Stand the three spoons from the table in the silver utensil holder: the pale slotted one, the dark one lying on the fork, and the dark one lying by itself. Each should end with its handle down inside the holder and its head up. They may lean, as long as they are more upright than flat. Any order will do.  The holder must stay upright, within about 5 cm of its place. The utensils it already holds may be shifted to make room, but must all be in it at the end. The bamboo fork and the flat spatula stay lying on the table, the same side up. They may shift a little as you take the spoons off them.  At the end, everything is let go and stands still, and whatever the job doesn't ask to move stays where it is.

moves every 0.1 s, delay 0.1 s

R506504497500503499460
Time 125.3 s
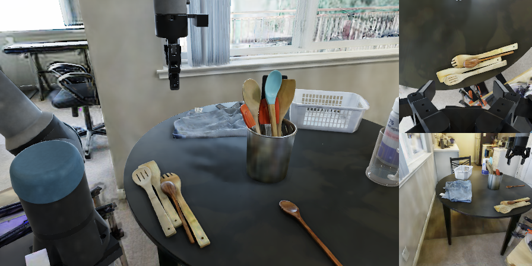C527 R482551420497600497514497401085

R512508494500506498460
R528520486501514495460
R542531479501521492490
R559544470500530489460
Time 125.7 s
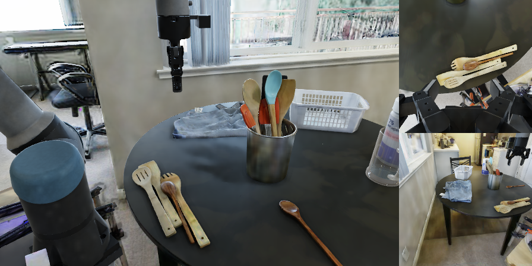C527 R485553419499600497509497400069

R572553464499536487474
R580560459498541486487
R584563455497543485491
R586565453495545485500
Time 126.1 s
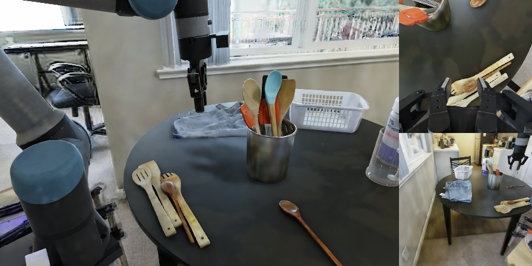C527 R502564412509600496481498402038

R586566452494545485500
R587566452492545485500
R586566452491546486500
R586567452490546487500
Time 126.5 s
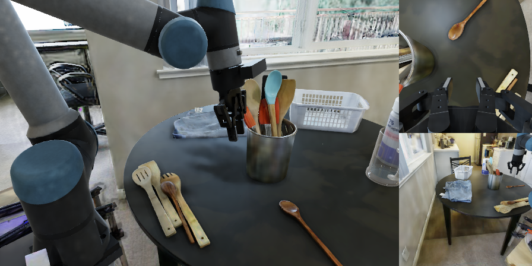C527 R526581399519597485443498418036

R586567452489546488500
R581563455488543489500
R577559458488540491500
R562548466490533493500
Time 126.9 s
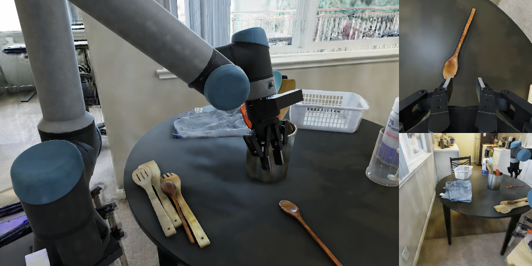C527 R546596389520593469417499445036

R548538473492526495500
R531526482495517497500
R518516488497510498500
R509509493498505499500
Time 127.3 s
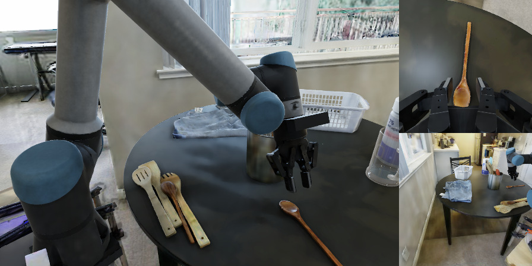C527 R557604383516590460407500463036

R504505496
R502503498
R501502498
R500502499
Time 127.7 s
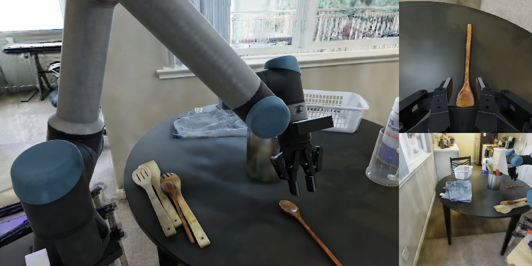C527 R559605382516590458407500464036

hold
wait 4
R500505498
R500511495500501500500
R501526489500502500500
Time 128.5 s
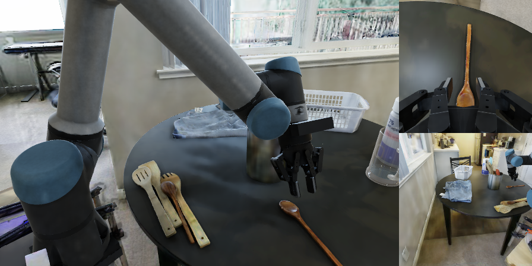C527 R559606382516589458406500465036

R502539484500504500500
R502545483500504500500
R502546483500504501500
R501538488
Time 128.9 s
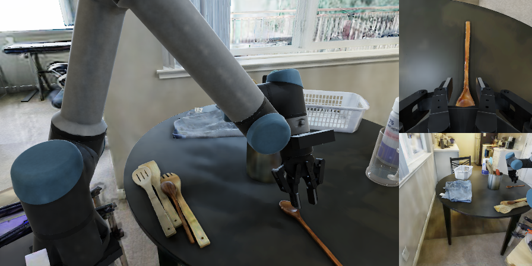C527 R560615378515589458405500467036

R500530492
R499521496
R499515498
R499510499
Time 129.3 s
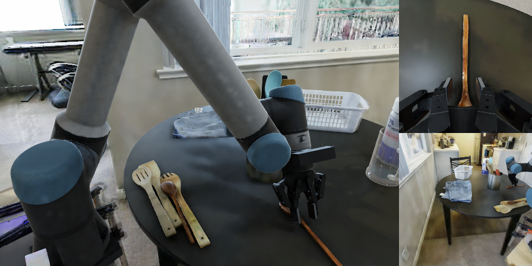C527 R560621376513589457405499469036

R499506500
R499504500
R499502500
R499501499500500500464
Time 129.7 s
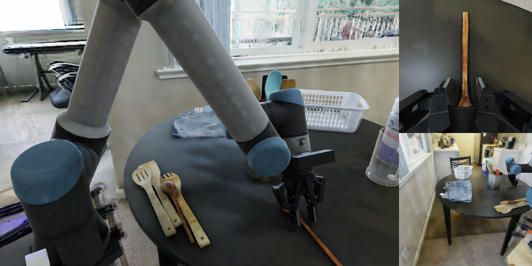C527 R560623376513589457405499469036

R499501499500500500464
R499501499500500500464
hold
R500500499500500500473
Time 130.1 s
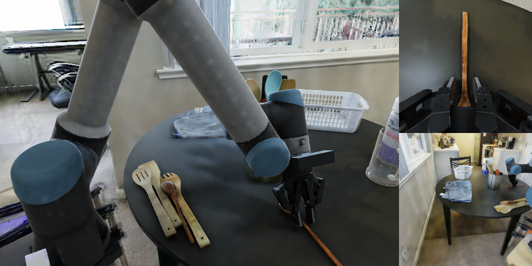C527 R560623376513589457405500469014

R500500500500500500486
R500500500500500500490
R500500500500500500490
R500497500500500500490
R500493500
R500482501
R500472502502500500490
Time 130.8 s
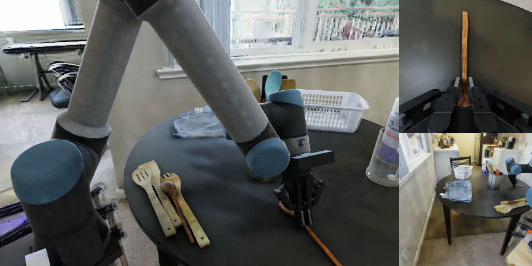C527 R559622376513590457405499469011

R500455509507504501490
R500441516513507503490
R499427528522513504490
R498416538529517505490
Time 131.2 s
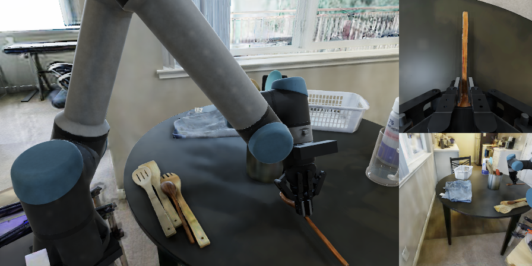C527 R559612378510592463404499472011

R497408549535521505490
R495404557539523504490
R494402563540524502490
R494402568541525500490
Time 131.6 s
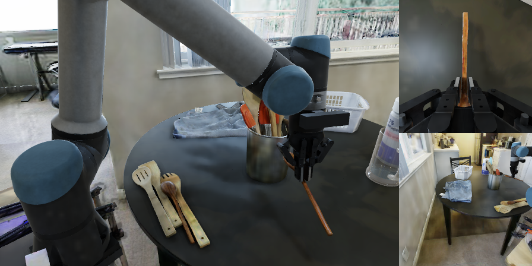C527 R558592390501600490401500489011

R494403572540525498490
R494404574540525496490
R494405576539525494490
R494406578538525493490
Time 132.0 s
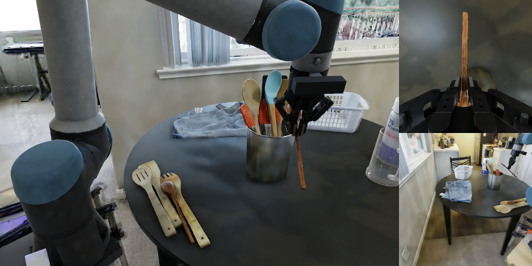C527 R557573405503598519400502508011

R494412574535523491490
R494418570532521491490
R494434557525517492490
R494448545520513493490
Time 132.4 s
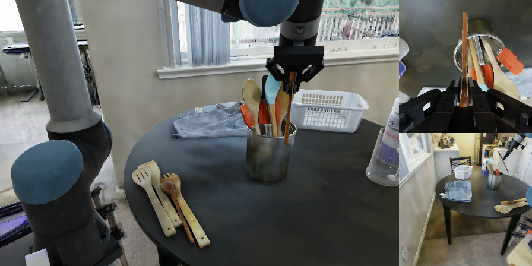C527 R556551424518586547405503531011

R495465530513508495490
R496478519508504496490
R497487511504502498490
R498492506
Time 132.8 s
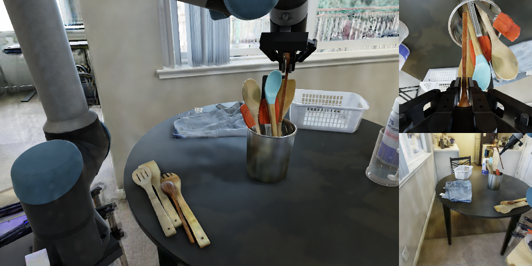C527 R555543431524580554407502538011

R498495504
R498496503
R498496502
R499497501
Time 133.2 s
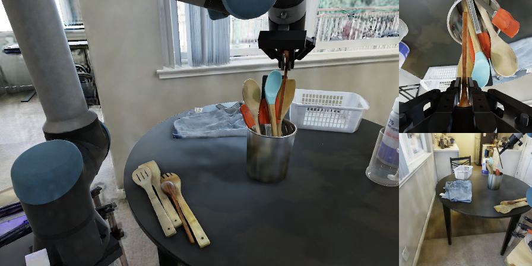C527 R555542432525580555408502538011

R499498501
hold
hold
hold
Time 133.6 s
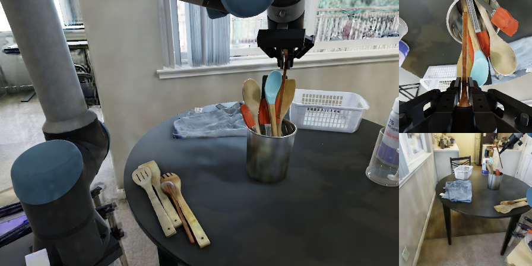C527 R555542432525580555408503538010

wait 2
R503500503503502498490
R506500506507504496490
R512502514515509491490
R516504520522513487490
R518516521524514485490
R517526519524513485490
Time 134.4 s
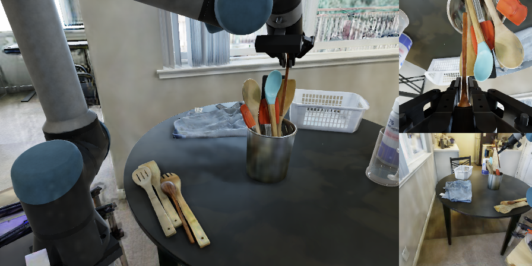C527 R558542436536570562411505546010

R512543511518510488490
R507555504512506492490
R503566498507504496490
R500572494503502498490
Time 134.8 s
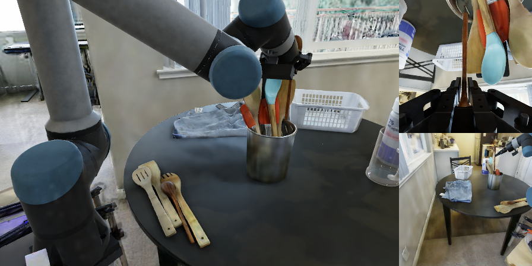C527 R561550439546557568415506553010

R499574492
R499575491
R499569491
R499563491
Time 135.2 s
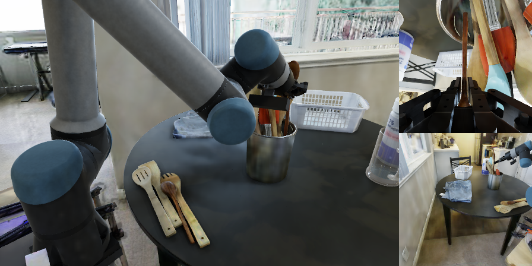C527 R561569437548555568416507554010

R499551493
R499541494
R499530495
R499522496
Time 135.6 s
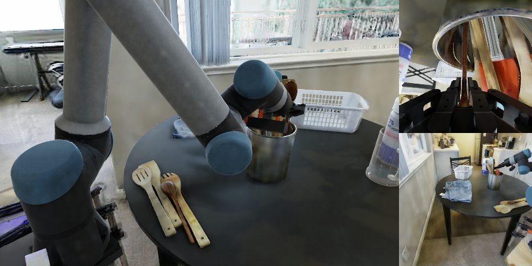C527 R561580436548555568416507554010

R499515497
R500510497
R500506498
R500504498
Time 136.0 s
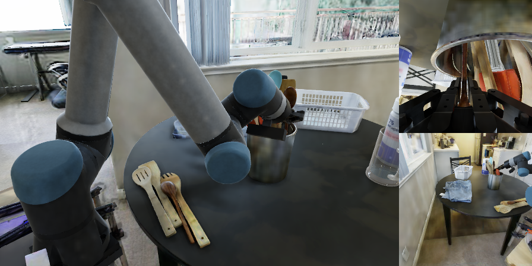C527 R561583435548555568416507554010

R499503498500500501518
R499502498500500501518
R499502498500500501518
R499502498500500501518
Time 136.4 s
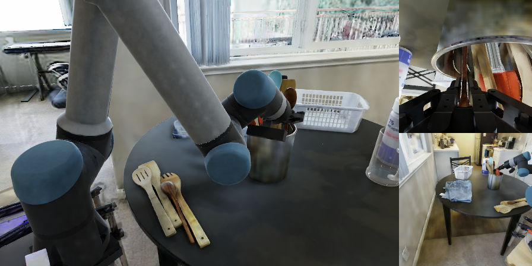C527 R561583435548555568416506554014

R499501499500500500514
hold
hold
hold
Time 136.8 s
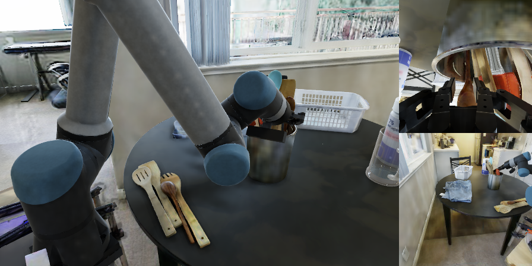C527 R561584435548555568416506554028

hold
R498496497
R496494493
R487488483498499502500
R479482474496497503500
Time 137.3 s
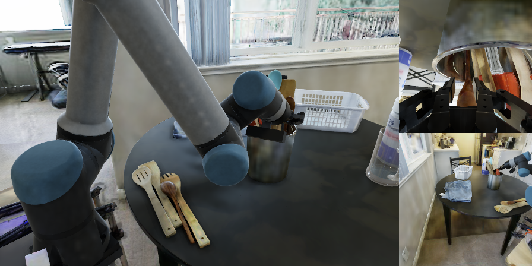C527 R560583434548555568416506554028

R464480461487492508500
R453479452480487512500
R439486447468481517500
R427492445459475520500
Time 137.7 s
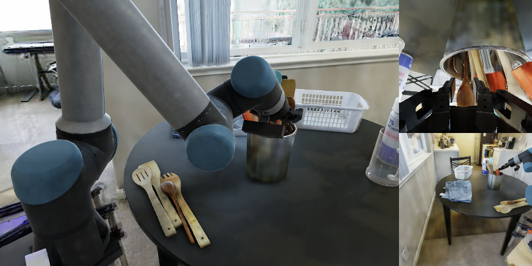C527 R552579425539566564412506547028

R417502448451471520500
R408508451445468520500
R401517458442466517500
R399522464442466514500
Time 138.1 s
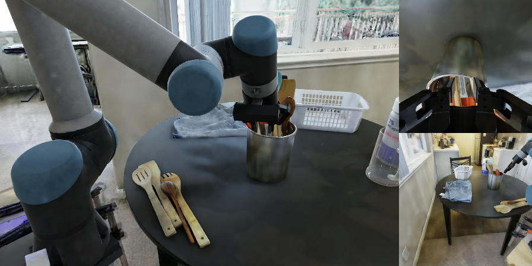C527 R537580414518588543404506528028

R399529472443467509500
R399534478444468504500
R399539483445469500500
R399542486447470496500
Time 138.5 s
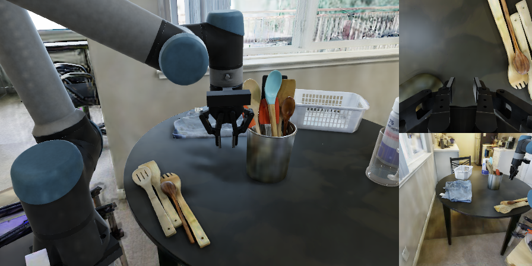C527 R509589407502600494400502495028

R406541489451472493500
R413539491455474491500
R431532493464478491500
R446525495473483492500
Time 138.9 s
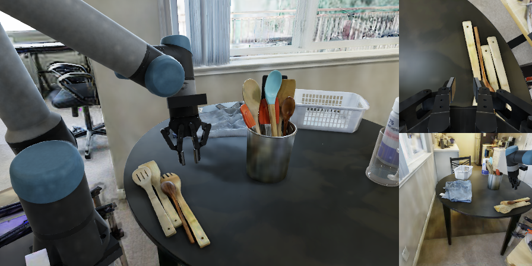C527 R486599404512589457404500472028

R465516496482488494500
R479509498489493496500
R489505499494496498500
R494502499497498499500
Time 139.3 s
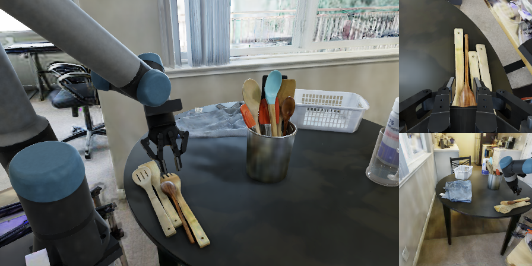C527 R478603404521582446407500463028

R497501500
hold
hold
hold
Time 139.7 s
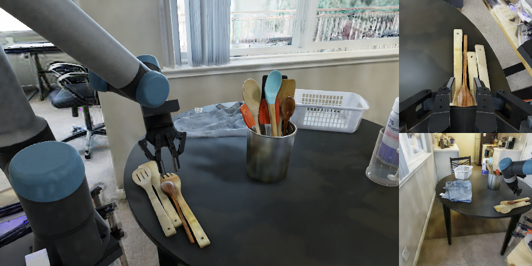C527 R478603404522581446407500463028

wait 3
R502505497
R503511494
R506525487
R509538481
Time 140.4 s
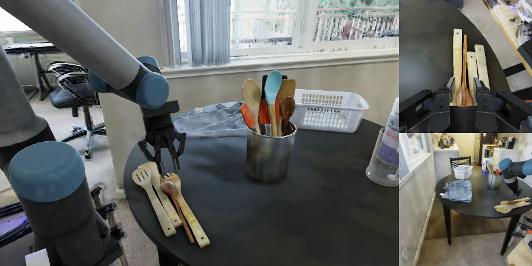C527 R478605403522581446407500462028

R510544479
R509545479
R507537484
R504530489
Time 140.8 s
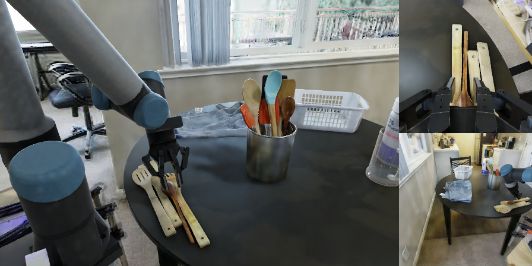C527 R480615398522581446407500462028

R503521494
R502514497
R501508498
R501505499
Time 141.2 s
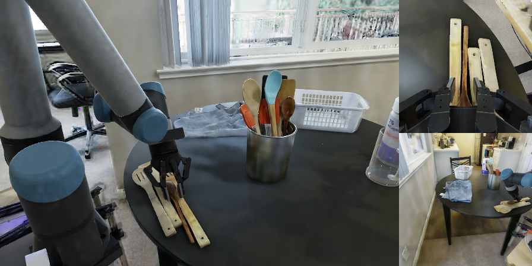C527 R480620397522581446407500462028

R501502499
hold
R501501499500500500472
R501500498500500500472
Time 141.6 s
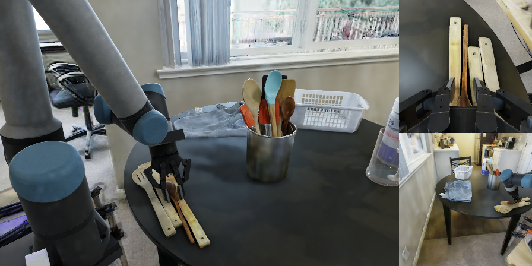C527 R480621397522581446407500462028

R501500498500500500472
hold
R500500499500500500481
R500500500500500500490
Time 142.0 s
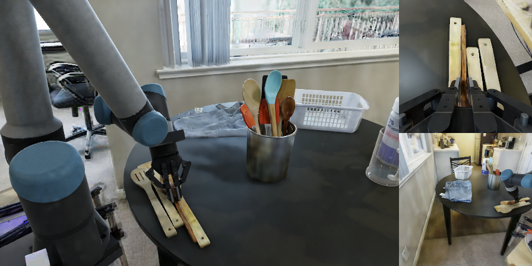C527 R481621396522581446407500462010

R500500500500500500490
R500500501500500500490
R500496501
R499493501
R501482501
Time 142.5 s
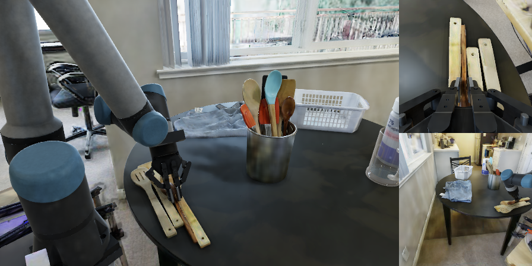C527 R481620396522581445407499462010

R503473502501501500490
R513460507506504501490
R522449511510507503490
R538440518517512505490
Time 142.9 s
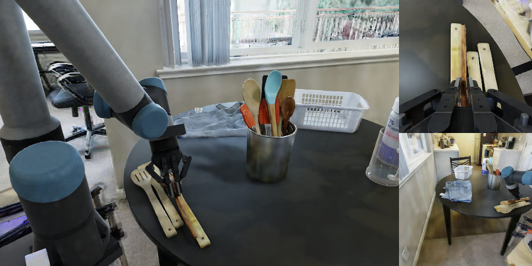C527 R482614397520582447407499464010

R551433524523517506490
R563428529528520506490
R570425533532522505490
R575422535534524504490
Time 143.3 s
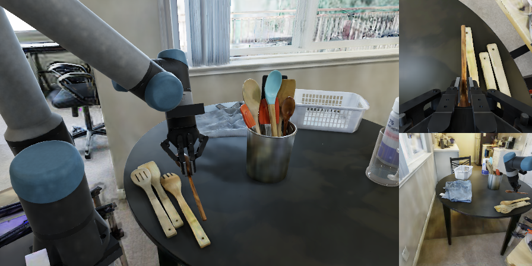C527 R494599403509592461403500478010

R578421536535524503490
R579420536535524501490
R580420536535525499490
R580421536535525497490
